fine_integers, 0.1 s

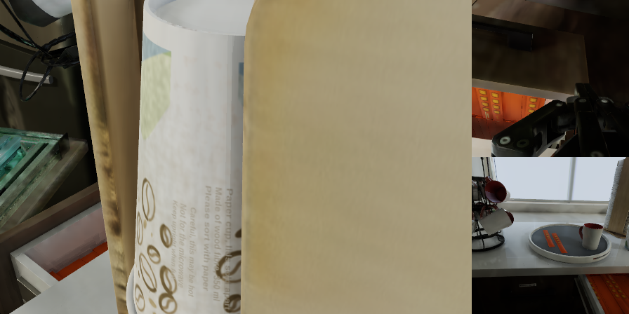R 275 252 -11, 41 -22 -89, 34 94 -7, 0. Camera 600 -618 483, -17 83 -53, 98 20 0
27493,25227,-1072,4477,26362,-2028,28

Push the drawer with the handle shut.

25308,23900,-4582,4272,25649,-2509,42
